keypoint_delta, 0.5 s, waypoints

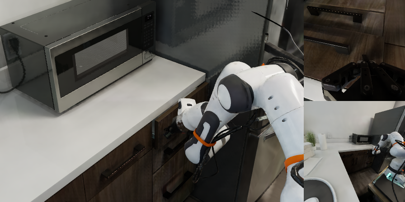R 64 1013 1296, -39 70 60, -63 27 -72, 0. Camera 909, 0 56 83, 100 0 0

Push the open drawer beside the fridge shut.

R478504517497493507493496500
